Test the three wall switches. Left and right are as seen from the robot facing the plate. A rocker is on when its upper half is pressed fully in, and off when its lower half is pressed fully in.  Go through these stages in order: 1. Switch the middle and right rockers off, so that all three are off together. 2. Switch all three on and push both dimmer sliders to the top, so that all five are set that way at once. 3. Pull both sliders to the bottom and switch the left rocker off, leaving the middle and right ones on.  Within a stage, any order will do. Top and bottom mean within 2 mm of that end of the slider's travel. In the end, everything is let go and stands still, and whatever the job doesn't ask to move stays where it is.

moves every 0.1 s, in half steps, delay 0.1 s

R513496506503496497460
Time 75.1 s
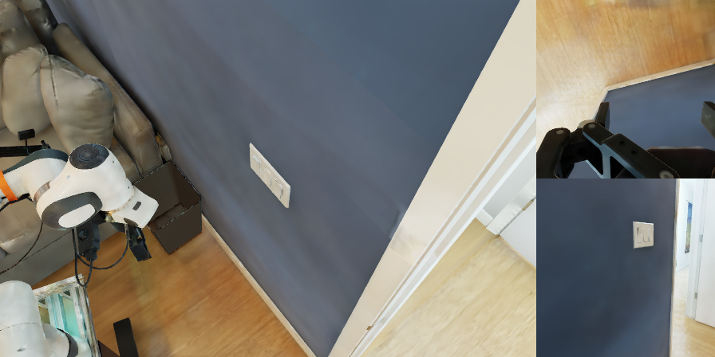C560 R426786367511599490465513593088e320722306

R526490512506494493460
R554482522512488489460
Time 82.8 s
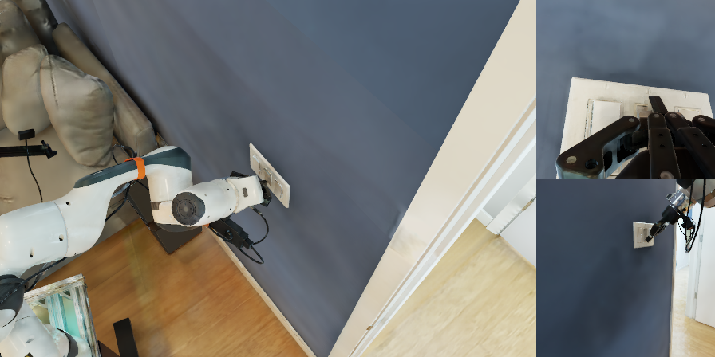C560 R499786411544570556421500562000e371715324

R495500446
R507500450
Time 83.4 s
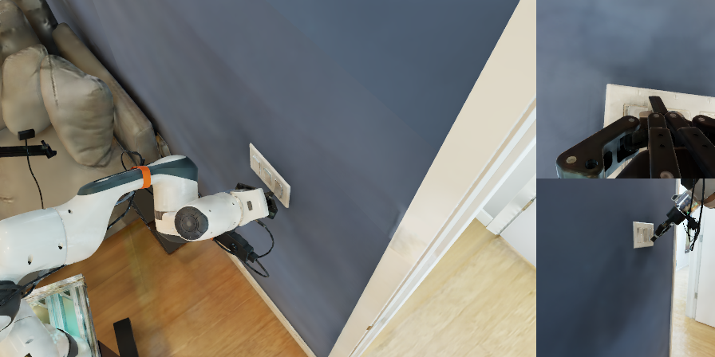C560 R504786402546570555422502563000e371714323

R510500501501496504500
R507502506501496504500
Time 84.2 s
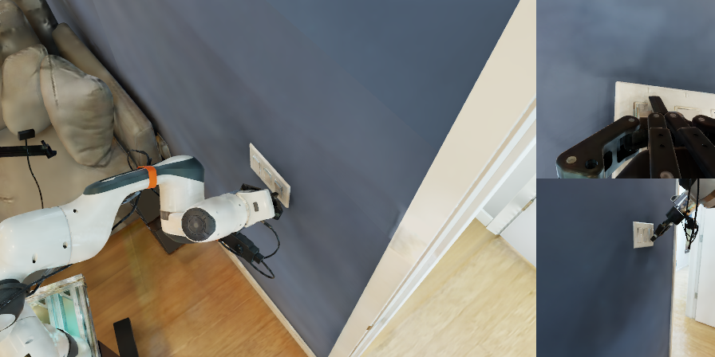C560 R506786402545570555422501562000e373715324

R511500514
R512500514
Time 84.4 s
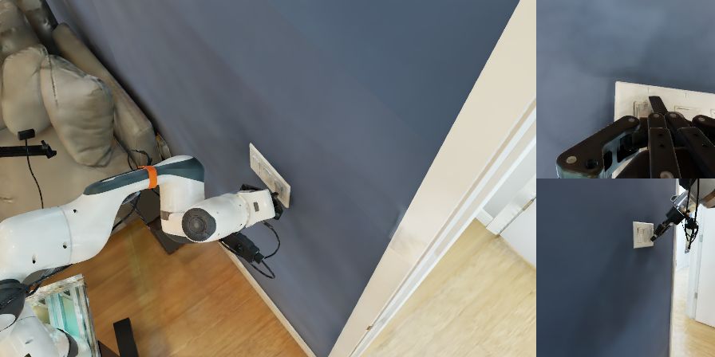C560 R506786402545570555422501562000e373715324

R514500517
R514500517
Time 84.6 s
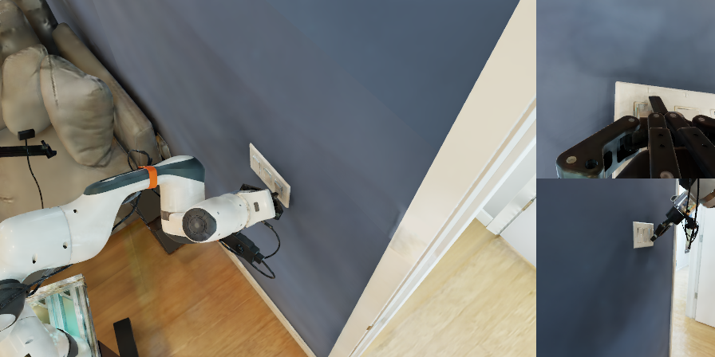C560 R506786402545570556422501562000e373715324

R514500517
R514500517
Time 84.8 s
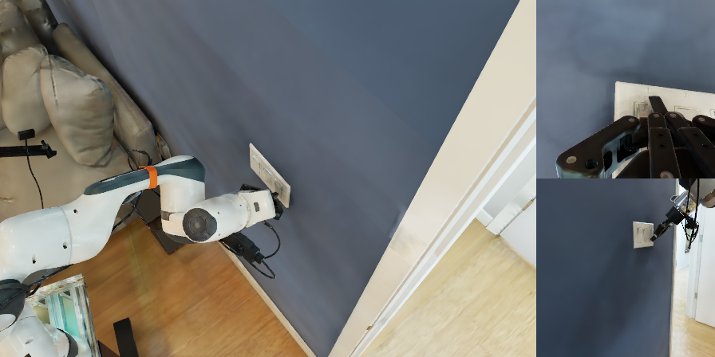C560 R506786402545570556421501562000e373715324

R514500517
R514500517
R514500517
R514500517
R514500517
R497500497
R480502477
R492502477
R504502474
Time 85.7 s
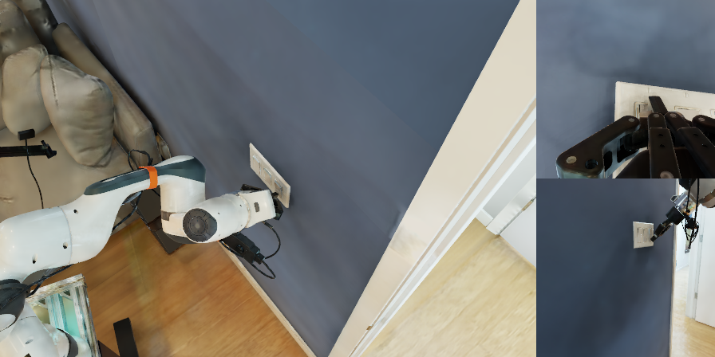C560 R507786401545570556421501562000e373715324

R505502483
R502502492
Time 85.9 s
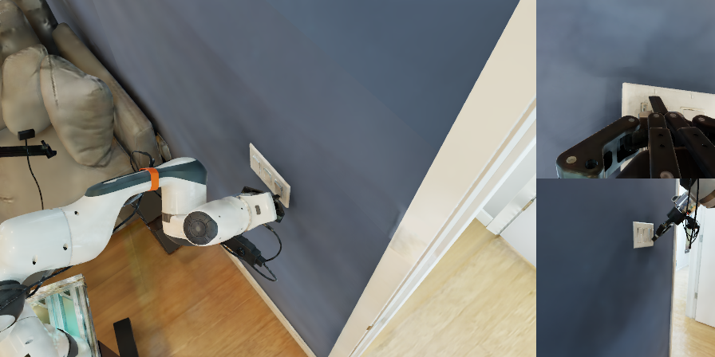C560 R508786399545570555422501562000e373715324

R501502502
R502502507499496504500
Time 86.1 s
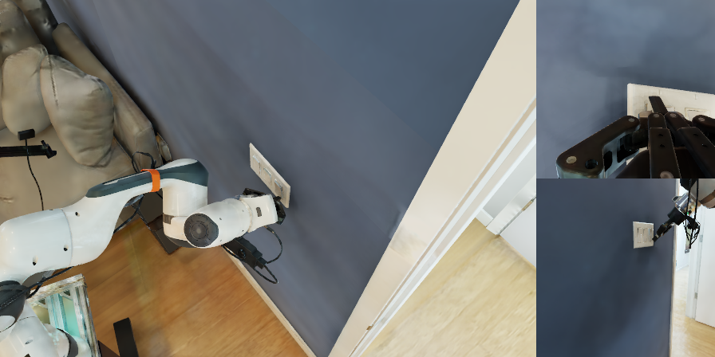C560 R508786399546570555422502562000e373715324

R504502507501496504500
R503500509501496504500
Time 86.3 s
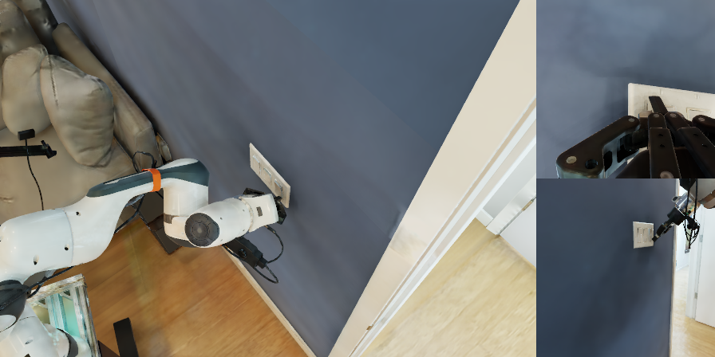C560 R509786399546570555422502562000e374715324

R507500511501496504500
R511500514
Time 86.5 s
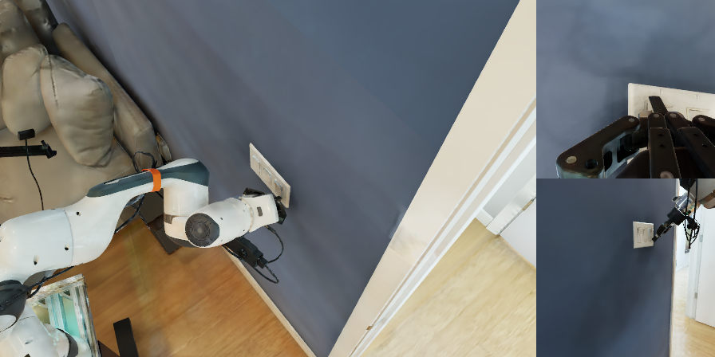C560 R509786399545570555422502562000e374715324

R514492517
R517484520
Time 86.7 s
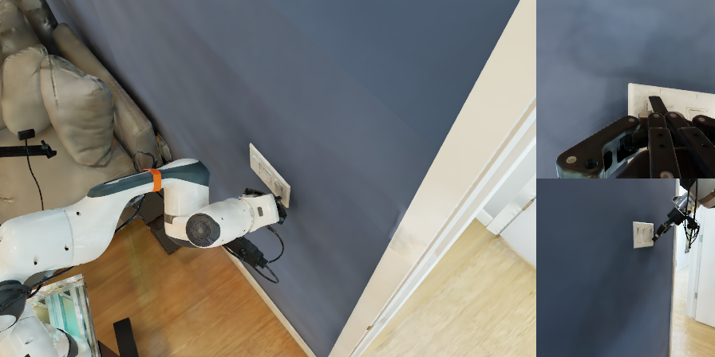C560 R509786399545570556422501562000e374715324

R517476520
R519466520
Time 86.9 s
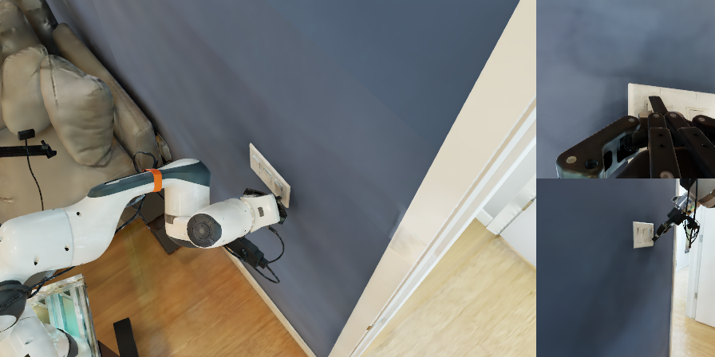C560 R509786399544570556421500562000e374715324

R519460520
R519454520
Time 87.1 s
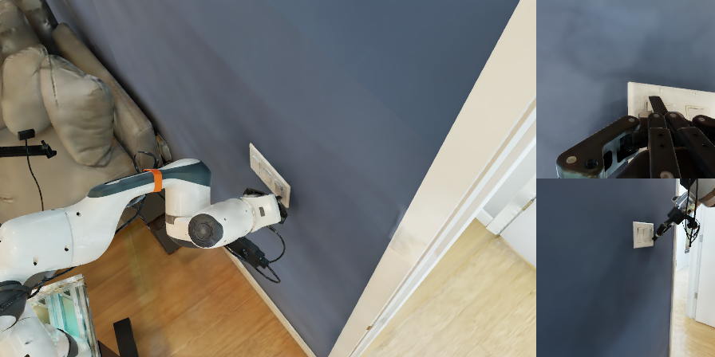C560 R509786399543570556421500561000e374715324

R519452520
R519450520
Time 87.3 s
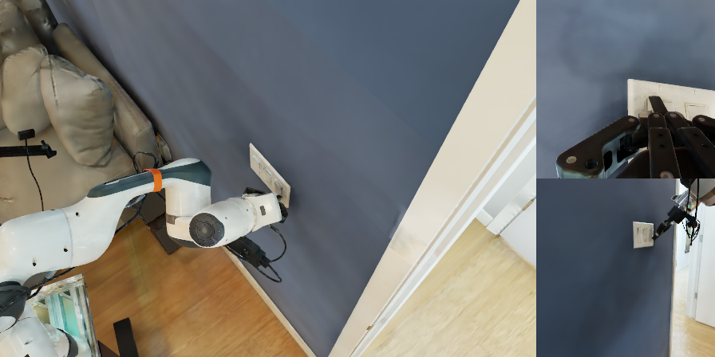C560 R509785399543571556420500560000e374715324

R497460503
R477472487
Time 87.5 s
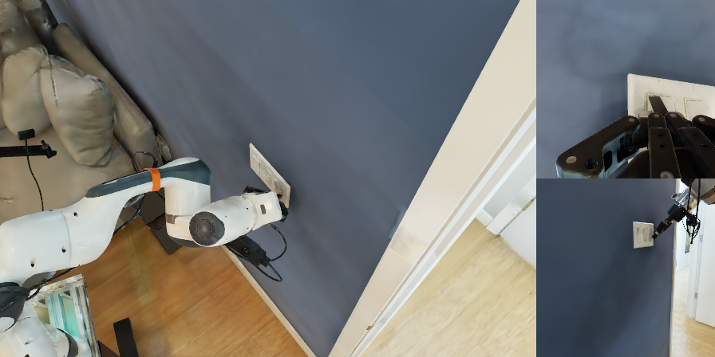C560 R509783399543571556420500560000e374715323

R465470492
R456470495
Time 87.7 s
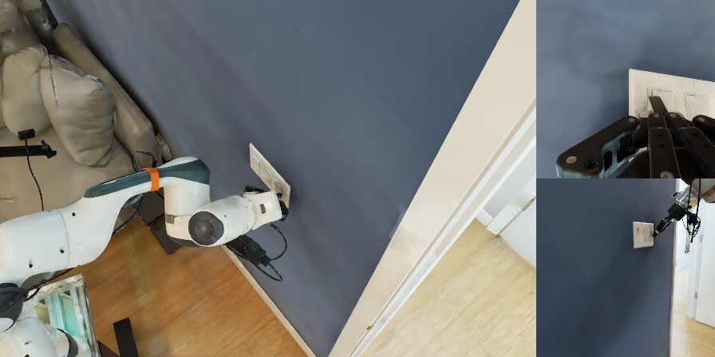C560 R509781399543570557420501560000e373715323

R462474507
R471478521
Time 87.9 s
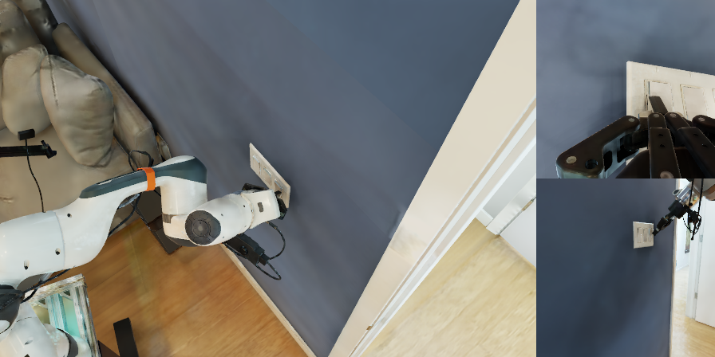C560 R508779399544569557420501560000e372714322

R482488520497502503500
R492494514497504503500
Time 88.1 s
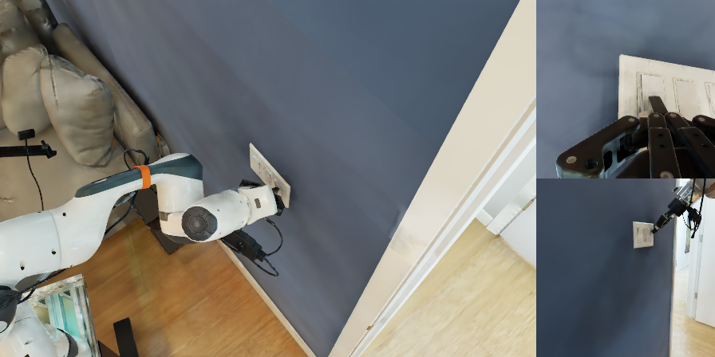C560 R506777401544569558420500560000e371714322

R497496510497504503500
R502496507
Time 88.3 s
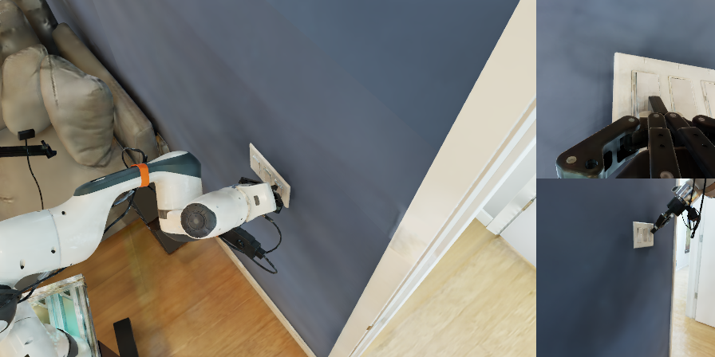C560 R506776402543569558420500560000e371714322

R504498507
R506500508
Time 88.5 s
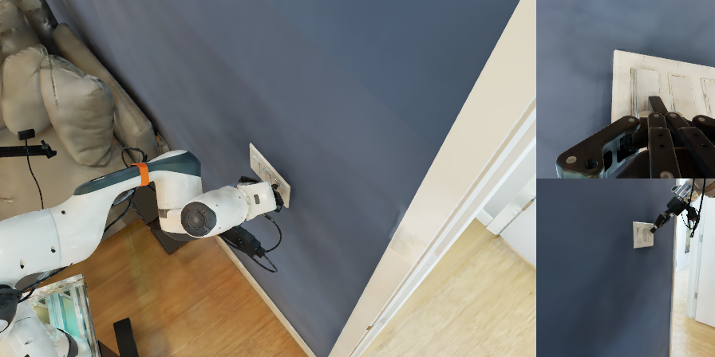C560 R506776402543569558420500560000e371714322

R510500509
R511500512
R514500515
R518500516
R498500501
R477500485
R460500501
R443500514
